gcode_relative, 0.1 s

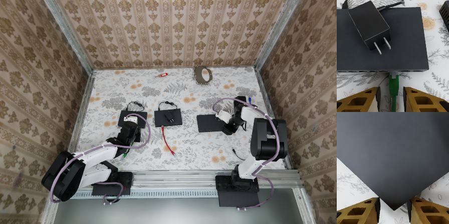R 289 -292 24, 9 14 -99, 82 -57 -1, 30. L 258 220 45, 70 -4 -71, -5 -100 0, 24. Camera -161 -9 975, 50 5 -86, 4 -100 -3

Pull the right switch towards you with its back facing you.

T1 G91 G1 X1.8 Y11.8 Z0.0 A0.1 B-0.1 C-1.4 S30.1
T2 G91 G1 X0.0 Y0.0 Z0.0 A0.0 B0.0 C0.0 S24.9
